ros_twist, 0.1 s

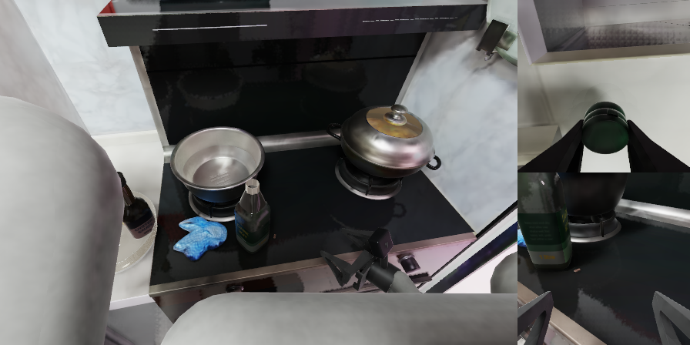R 360 -129 95, 71 68 -17, 69 -73 0, 82. L 169 497 60, -2 0 -100, -99 -11 2, 33. Base. Camera 62 60 637, 70 -1 -72, 0 -100 2

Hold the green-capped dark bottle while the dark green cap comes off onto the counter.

right_twist: {linear: {x: 0.000, y: 0.000, z: 0.000}, angular: {x: 0.00, y: 0.00, z: 0.00}}
right_gripper: {position: 0.082}
left_twist: {linear: {x: 0.011, y: -0.033, z: -0.093}, angular: {x: -0.07, y: -0.01, z: -0.03}}
left_gripper: {position: 0.000}
cmd_vel: {linear: {x: 0.000, y: 0.000}, angular: {z: 0.00}}
